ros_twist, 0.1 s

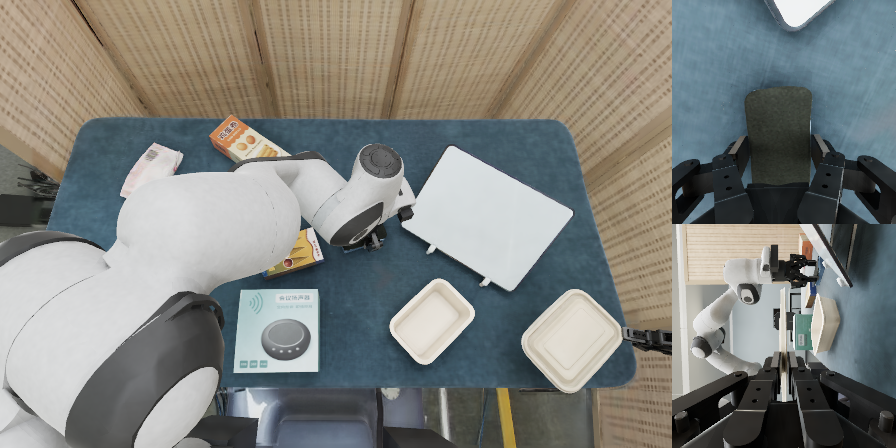R 312 -583 139, 14 99 0, 0 0 -100, 6. L 527 -79 28, 0 0 -100, -92 -38 0, 54. Camera 225 -23 839, 37 1 -93, 6 -100 1

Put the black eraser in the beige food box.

right_twist: {linear: {x: 0.000, y: 0.000, z: 0.000}, angular: {x: 0.00, y: 0.00, z: 0.00}}
right_gripper: {position: 0.000}
left_twist: {linear: {x: 0.000, y: 0.000, z: 0.000}, angular: {x: 0.00, y: 0.00, z: 0.00}}
left_gripper: {position: 0.042}
